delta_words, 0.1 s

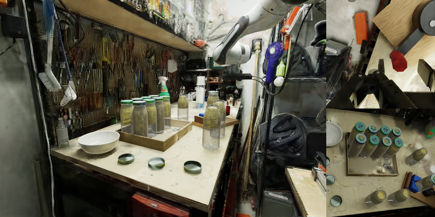R 380 163 936, 2 100 -2, -99 2 14, 54. Camera 262, 0 19 98, 100 1 0

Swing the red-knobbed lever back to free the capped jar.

R right 1 down 11 away 2 tipaway 1 ccw 4 tipleft 1 open 1
